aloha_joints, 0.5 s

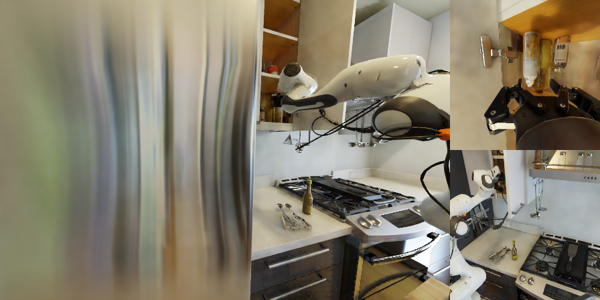R joints -101 -25 89 -75 -27 145 52, 739 26 701, 83 -54 -15, 55 84 0, 75. Camera -61 706 444, 94 -34 -9, -33 -94 2
[-1.760, -0.444, 1.546, -1.315, -0.480, 2.539, 0.915, 0.85]

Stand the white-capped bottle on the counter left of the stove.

[-1.786, -0.472, 1.555, -1.297, -0.451, 2.528, 0.911, 0.86]
